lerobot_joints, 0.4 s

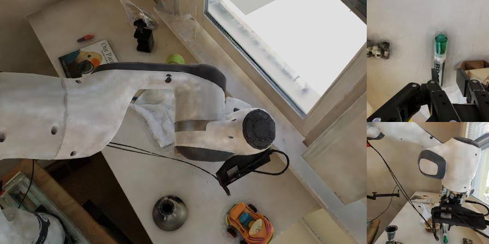R joints -16 11 -17 -116 28 117 -117, 510 -231 52, 12 37 -92, -94 35 2, 30. Camera 234 -392 812, 33 30 -90, 65 -76 -1
{"j1.pos": -16.1, "j2.pos": 10.7, "j3.pos": -17.4, "j4.pos": -116.0, "j5.pos": 28.3, "j6.pos": 117.2, "j7.pos": -117.3, "grip.pos": 34}

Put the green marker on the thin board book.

{"j1.pos": -16.3, "j2.pos": 14.1, "j3.pos": -17.2, "j4.pos": -116.4, "j5.pos": 30.2, "j6.pos": 120.7, "j7.pos": -121.7, "grip.pos": 35}
